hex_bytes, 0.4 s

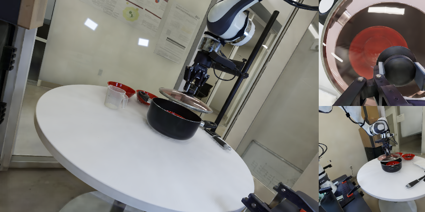R 168 69 727, 0 100 0, -82 0 -57, 45. Camera 275, 10 24 97, 92 -38 0

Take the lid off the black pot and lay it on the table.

86A80E7FA800800800F14
